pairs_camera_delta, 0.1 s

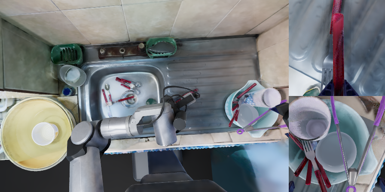R 490 92 514, 29 -12 95, 48 87 -4, 102. L 145 43 708, 35 -16 92, 52 85 -5, 13. Camera 871, 0 -5 -100

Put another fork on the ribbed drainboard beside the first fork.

R: position x=+0 y=+0 z=+0 grip=+1 | L: position x=+30 y=+3 z=+1 rotation rx=+0.1 ry=+0.2 rz=+3.0 grip=-13
